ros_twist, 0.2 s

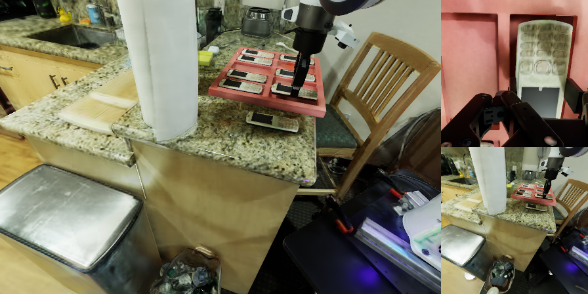R 451 119 42, 0 0 -100, -71 70 0, 55. Camera 31 608 335, 64 -38 -66, -46 -88 6

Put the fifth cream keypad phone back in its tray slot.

twist: {linear: {x: -0.001, y: 0.001, z: -0.033}, angular: {x: 0.00, y: 0.00, z: 0.00}}
gripper: {position: 0.014}
